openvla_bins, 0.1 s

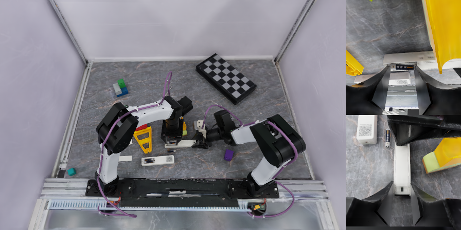R 96 131 989, -89 25 39, -2 -87 50, 29. L -5 122 985, 1 51 86, 99 9 -6, 43. Camera 953, -3 -49 -87

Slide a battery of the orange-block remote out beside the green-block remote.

128 128 128 128 128 128 54 129 127 127 128 128 128 105
